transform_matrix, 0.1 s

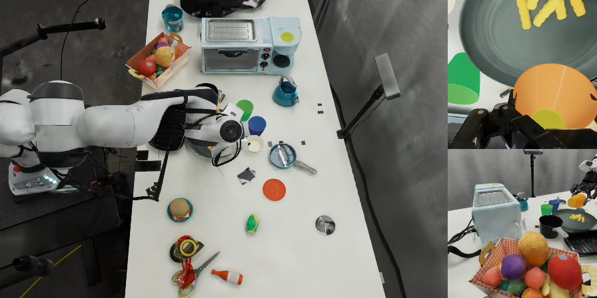R 671 -81 128, 8 58 -81, -99 11 -2, 75. Camera 447 -711 1207, 17 42 -89, 93 -36 1
matrix: -0.076 -0.994 0.076 0.671 -0.806 0.106 0.582 -0.081 -0.587 -0.017 -0.810 0.128; gripper: 0.075

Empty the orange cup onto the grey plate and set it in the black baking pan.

matrix: -0.050 -0.996 0.067 0.640 -0.943 0.069 0.325 -0.078 -0.328 -0.047 -0.943 0.134; gripper: 0.036
